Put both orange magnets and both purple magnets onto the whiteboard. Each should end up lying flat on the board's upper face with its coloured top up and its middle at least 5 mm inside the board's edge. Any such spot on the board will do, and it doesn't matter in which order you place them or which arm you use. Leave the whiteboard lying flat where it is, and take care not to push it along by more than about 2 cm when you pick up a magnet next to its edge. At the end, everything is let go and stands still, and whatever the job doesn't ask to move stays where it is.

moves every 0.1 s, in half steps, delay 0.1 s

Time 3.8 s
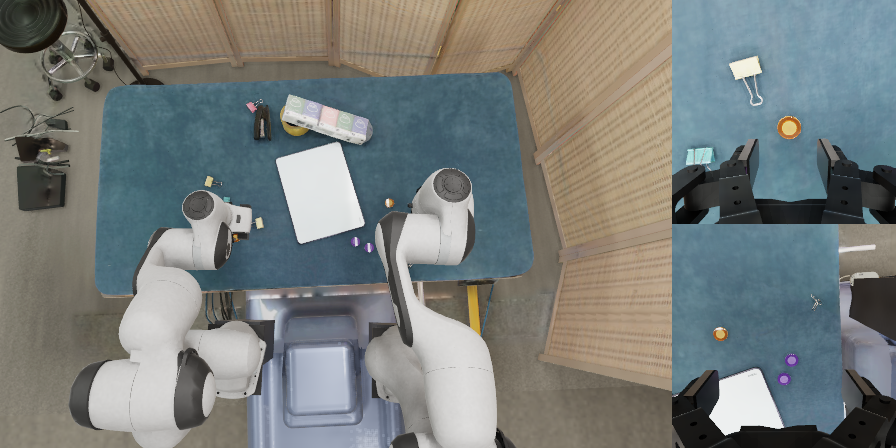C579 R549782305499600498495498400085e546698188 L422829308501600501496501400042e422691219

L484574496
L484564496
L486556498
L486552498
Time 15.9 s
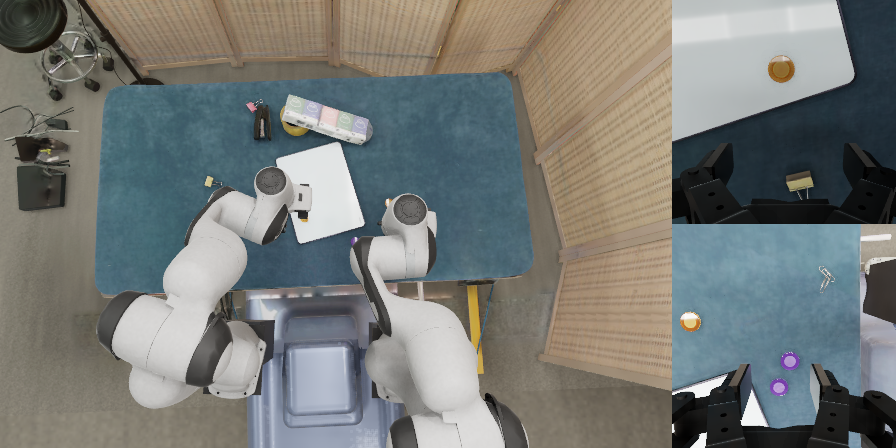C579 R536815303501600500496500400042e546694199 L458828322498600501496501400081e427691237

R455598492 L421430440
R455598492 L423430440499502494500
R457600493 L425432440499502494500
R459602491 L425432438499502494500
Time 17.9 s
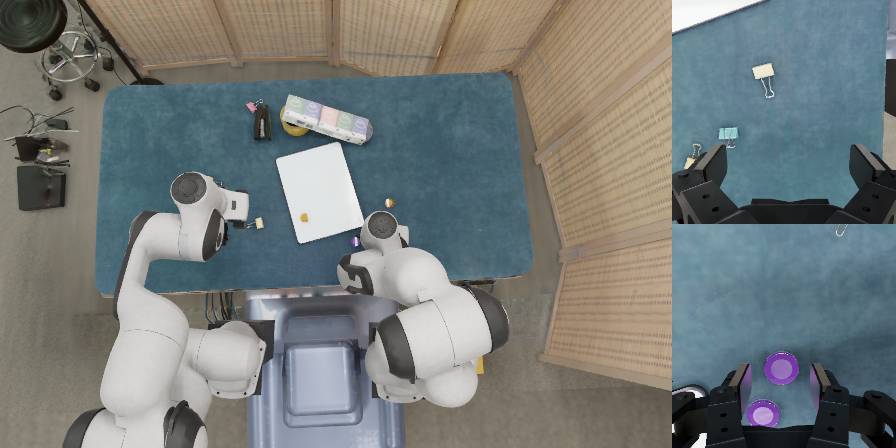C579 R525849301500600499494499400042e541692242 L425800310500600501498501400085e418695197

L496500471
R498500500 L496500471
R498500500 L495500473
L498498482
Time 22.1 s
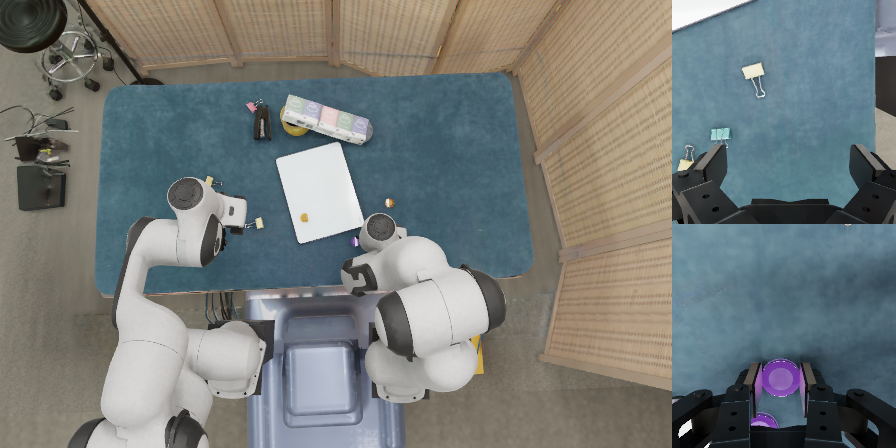C579 R525854300500600499494499400027e541695250 L424799306501600500495500400085e419697193

R500502500500500500473
R500502500500500500473
R498476504500504500490
R495452507500506500490
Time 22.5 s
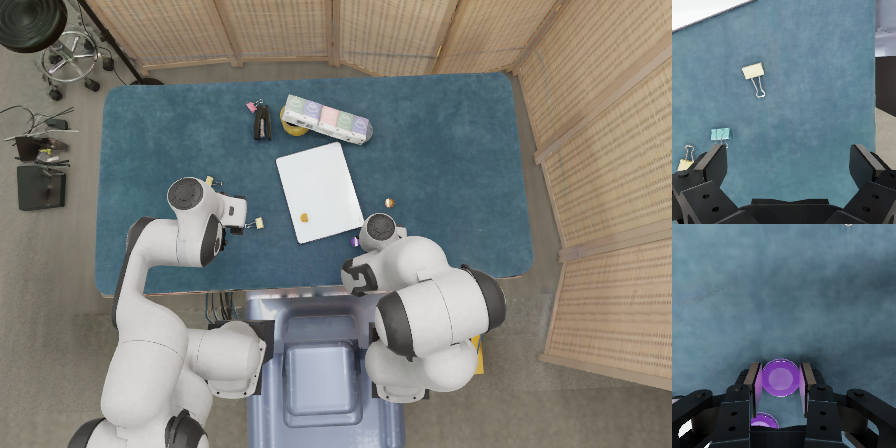C579 R525854300500600499495499400027e541695250 L424799306501600500495500400085e419697193

R482442528500512500490
R470436549502514498490
R463444566502518498490
R457460573502522500490
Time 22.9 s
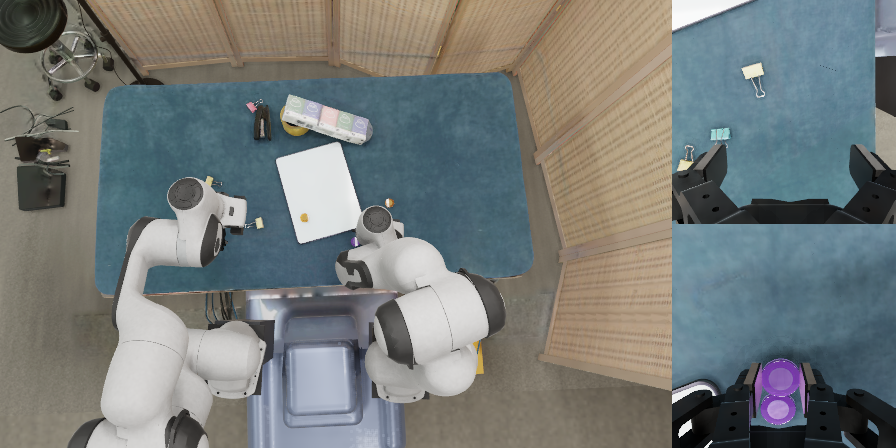C579 R521850305500600499489499401027e541694247 L424800306501600500495500400085e419697193

R452474575500522500490
R453486571500520500490
R461498550498514500490
R462508544496512499490
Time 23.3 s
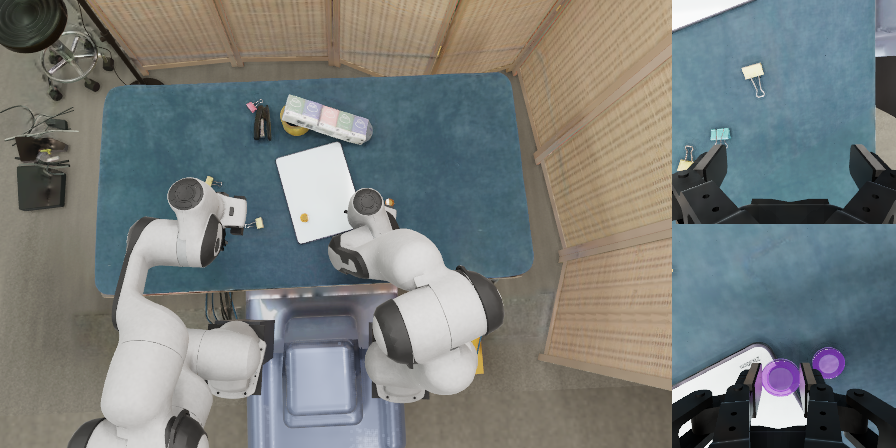C579 R516846316500600501478501402027e540695249 L424800306501600500495500400085e419697193

R467512538496512499490
R469512536496512499490
R474508533498510500490
R481512524498508500490
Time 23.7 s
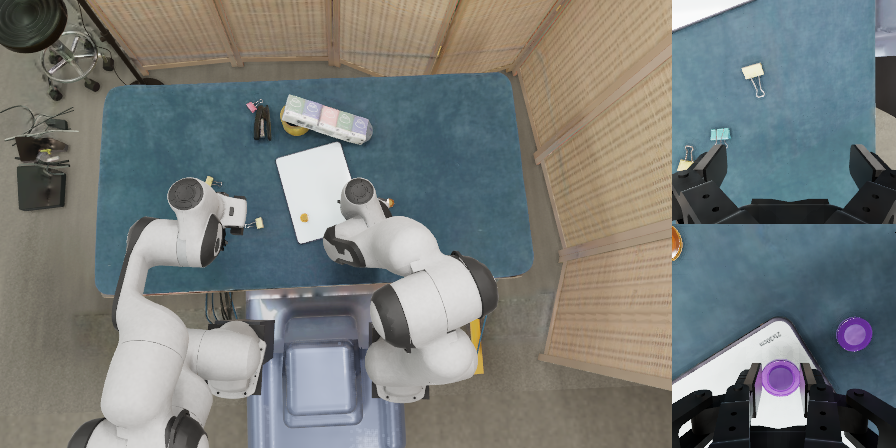C579 R511848322500600500472500404027e539697255 L424800306501600500495500400085e419697193

R488512515498508500490
R493514507498508500490
R495514505500508498490
R495512507500508498490
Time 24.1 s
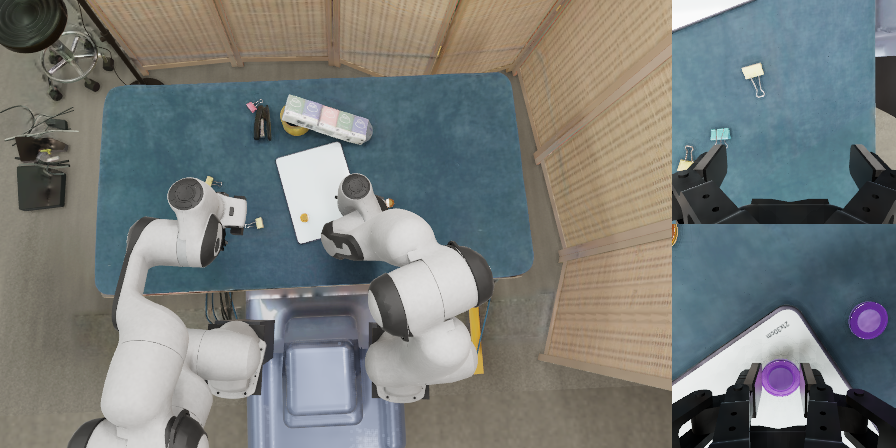C579 R509851324500600499468499405027e538699260 L424800306501600500495500400085e419697193

R493506507
R491500507
R493496507
R493492507
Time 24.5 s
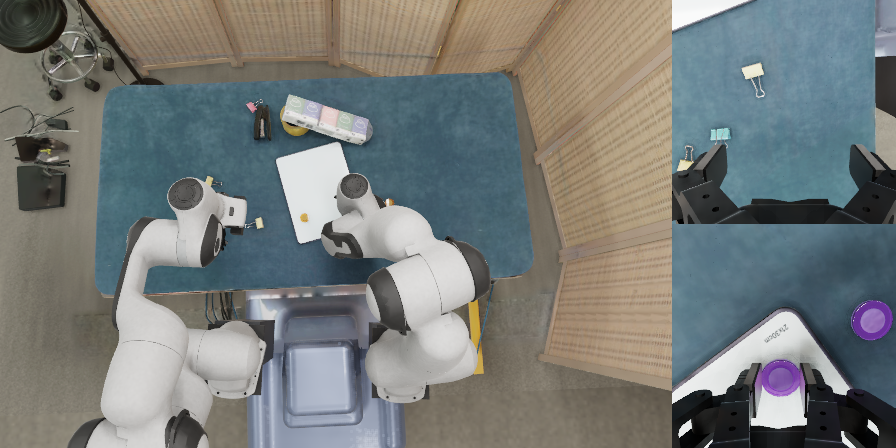C579 R509853324501600498465498406027e538700262 L424800306501600500495500400085e419697193

R495492505
R496494503
R498496502
R498498500
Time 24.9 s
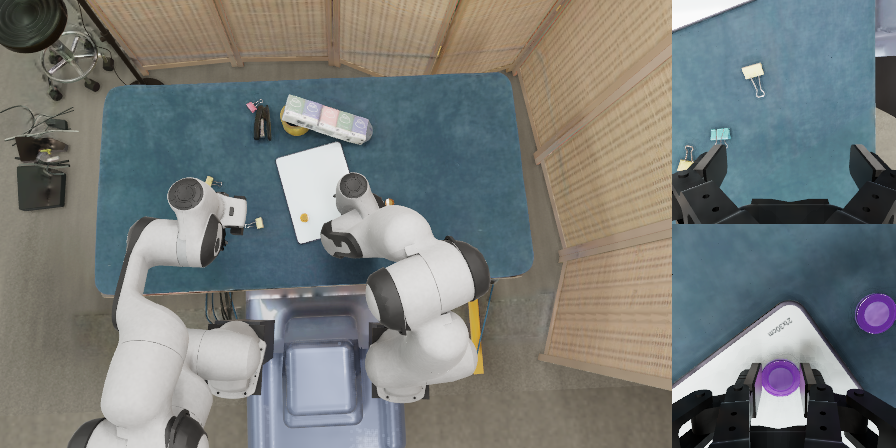C579 R509852325500600499465499406027e538701262 L424800306501600500495500400085e419697193

R500500502
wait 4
R500500500500500500515
R500500500500500500515
R501480494500504500515
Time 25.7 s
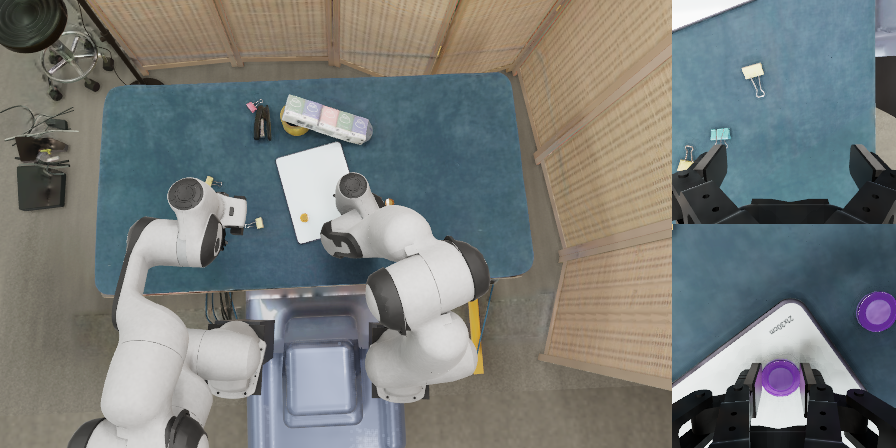C579 R508852326500600499465499406030e538700262 L424800306501600500495500400085e419697193

R501462490500508500509
R508458467500514500500
R516456439500520500500
R521464412498526502500
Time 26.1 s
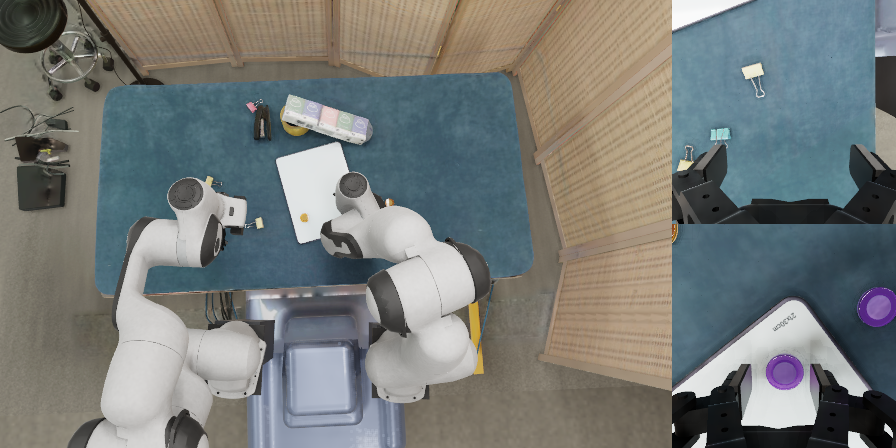C579 R509850326500600500462500408042e538700260 L424800306501600500495500400085e419697193

R523470396498526502500
R517476413498520502500
R516484423500518502500
R512490435502518502500
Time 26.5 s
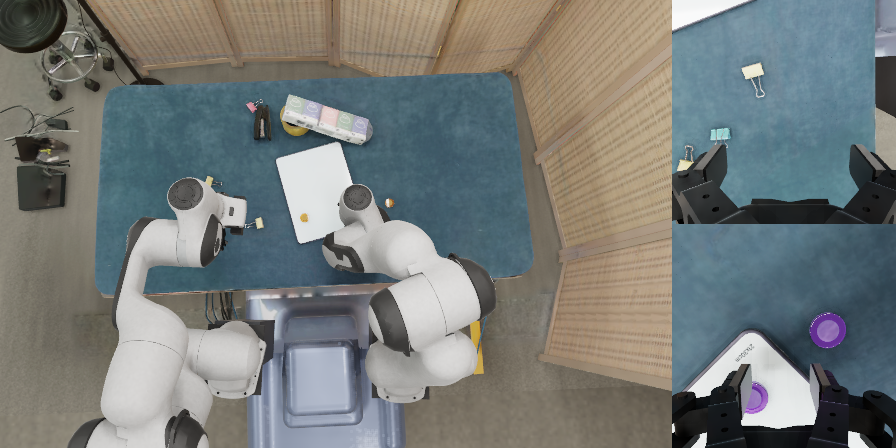C579 R511848316501600499452499412042e538696253 L424800306501600500495500400085e419697193

R509496441502516502500
R509498447500514502500
R505494458500510502500
R504496468502512502500
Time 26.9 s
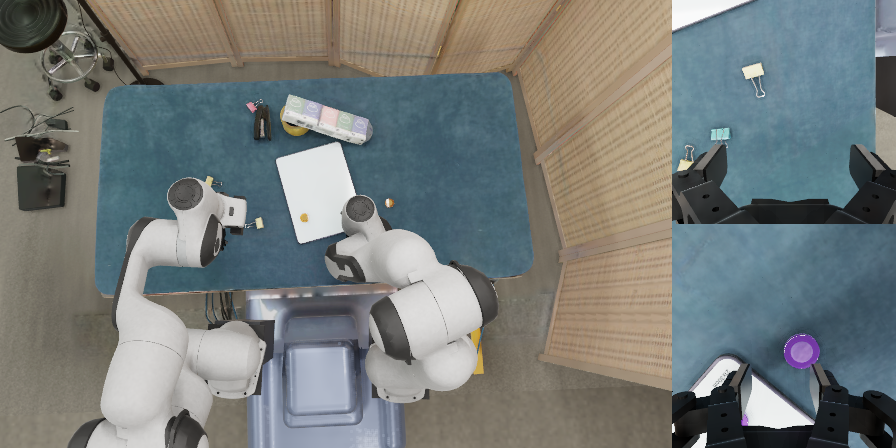C579 R513849310501600499447499415042e539695250 L424800306501600500495500400085e419697193

R501498476502514502500
R501504476502514502500
R503508478500514500500
R503508480500510500500
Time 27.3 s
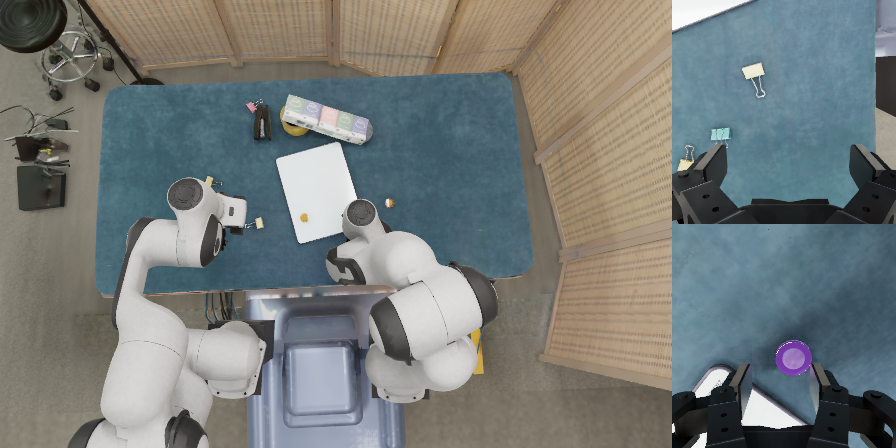C579 R513850308500600499442500418042e539695250 L424800306501600500495500400085e419697193

R504508482500506500500
R506506487
R506506487
R505506489
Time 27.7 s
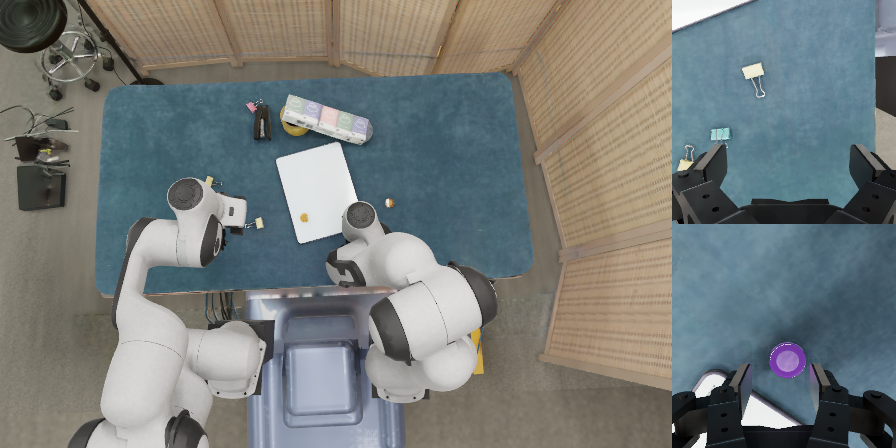C579 R513851307500600500440500420042e538695250 L424800306501600500495500400085e419697193

R505506489
R505506489
R503506490
R503504492
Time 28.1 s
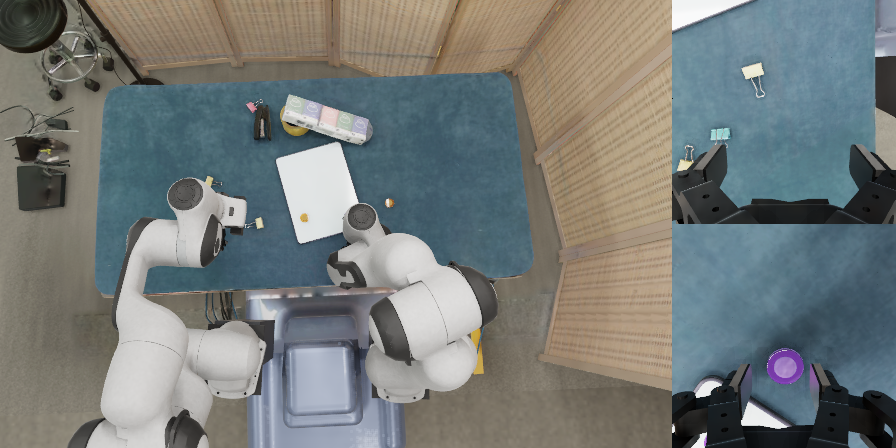C579 R513851306500600499439500420042e538695250 L424800306501600500495500400085e419697193

R501504496
hold
hold
hold
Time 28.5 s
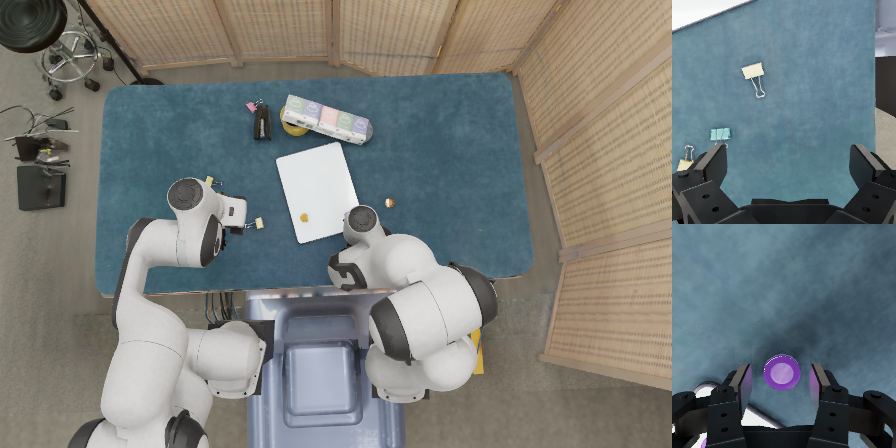C579 R514852305500600499439500420042e538695250 L424800306501600500495500400085e419697193

hold
R498506502
R498512500
R498518500
R498518500
R500514500
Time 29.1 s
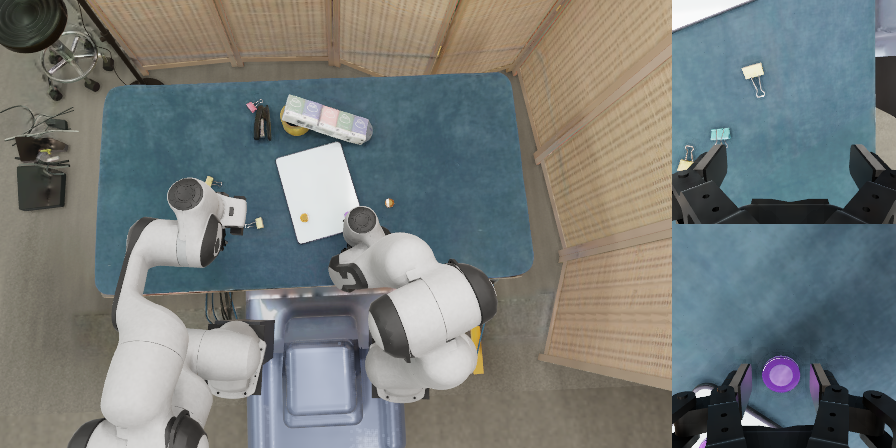C579 R514853305500600500439500420042e538696251 L424800306501600500495500400085e419697193

R500508502
R499502504
R497500506
R497498506
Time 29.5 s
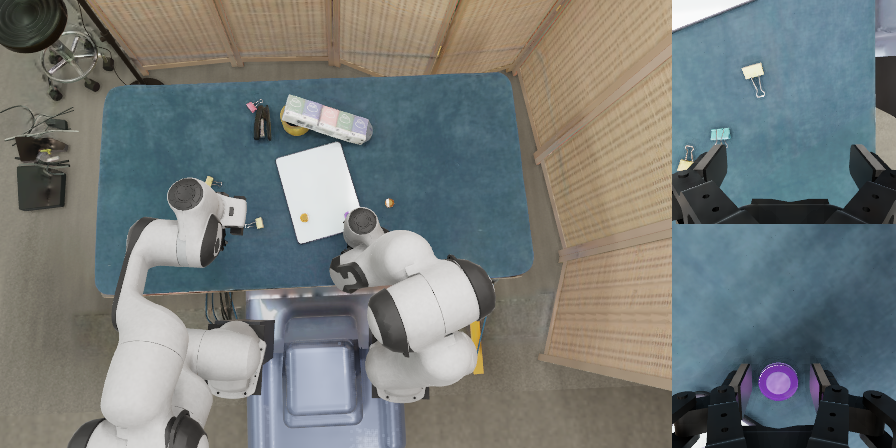C579 R514855304500600499439499420042e538696253 L424800306501600500495500400085e419697193

R497498506
R497498506
R499500506
R500500502
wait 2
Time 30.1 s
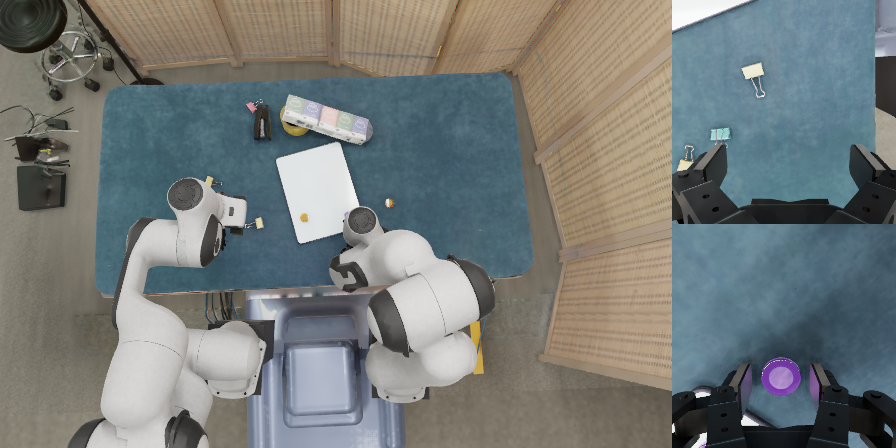C579 R513854305500600500439500420042e538696253 L424800306501600500495500400085e419697193

hold
R500502498498500500460
R500504500498500500460
R500504500498500500460
R500504500500500500473
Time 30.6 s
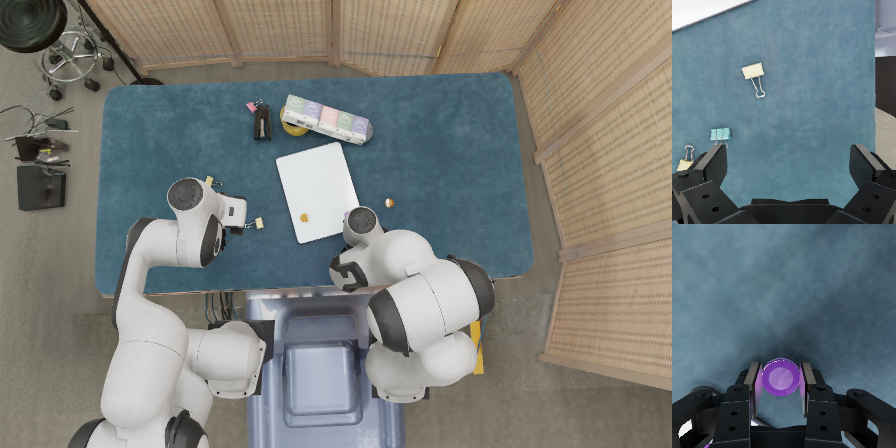C579 R513854305500600500439500420027e538696253 L424800306501600500495500400085e419697193

R500504500498500500473
R500504500498500500473
R498480500
R496456501
R478446515
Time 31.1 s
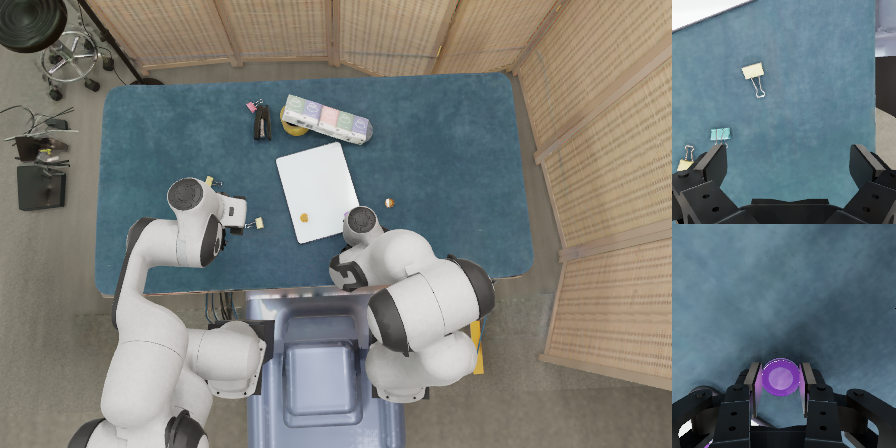C579 R513854305500600499439499421027e538696253 L424800306501600500495500400085e419697193

R462436529
R448442542
R440454547
R434470546
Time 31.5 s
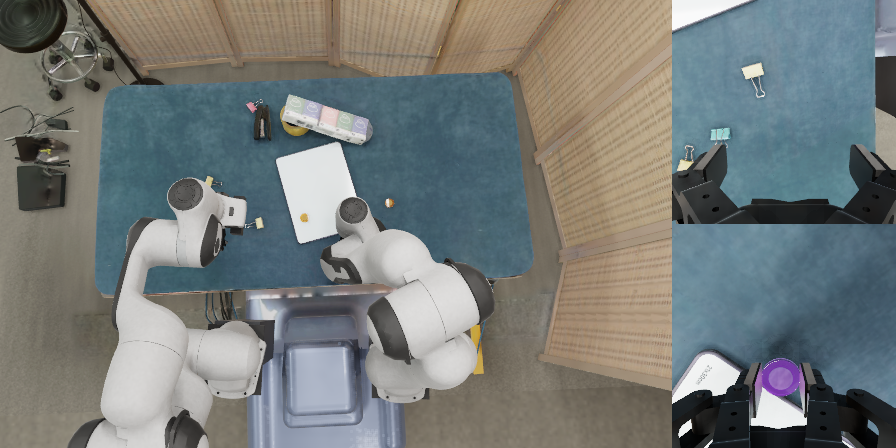C579 R508849310501600499440499420027e537696251 L424800306501600500495500400085e419697193

R432480544
R446492529
R452504526
R459512523
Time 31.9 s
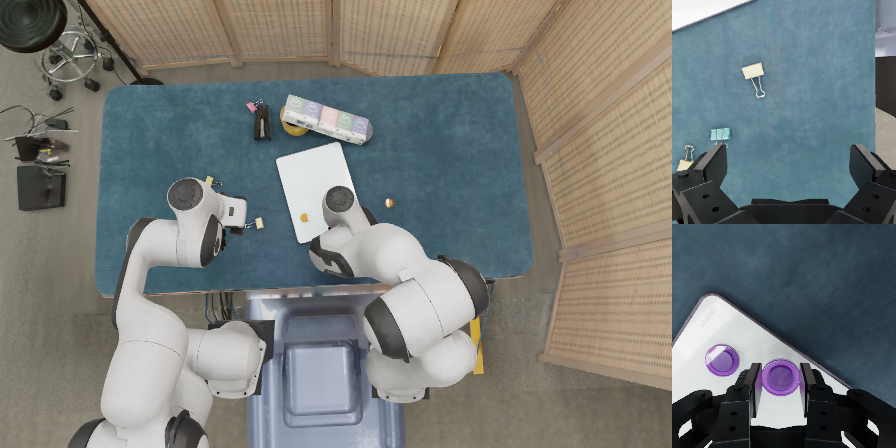C579 R499846316500600500439500420027e536696252 L424800306501600500495500400085e419697193

R463514524
R467512522
R476512515
R487512510
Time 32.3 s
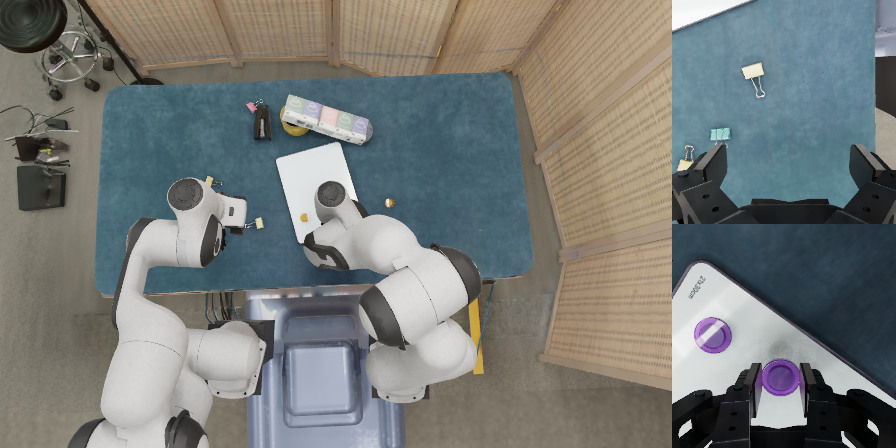C579 R494849319500600499439499421027e534699257 L424800306501600500495500400085e419697193

R493512505
R498512504
R495510505
R495504505
